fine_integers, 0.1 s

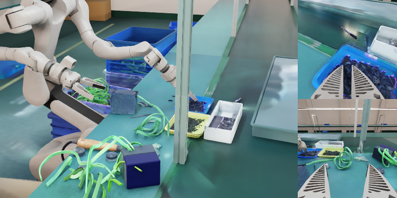R 356 -263 196, 93 0 -37, 0 -100 0, 119. L 733 170 42, 61 30 -73, 45 -89 0, 21. Camera 1036 -1714 820, -27 88 -38, 96 29 0
35572,-26270,19557,25958,-55,17632,11892,73324,16993,4208,-27021,-6450,-10648,2144

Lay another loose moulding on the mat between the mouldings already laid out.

35572,-26271,19557,25958,-55,17632,11892,73725,17342,3267,-26988,-6443,-10664,2240
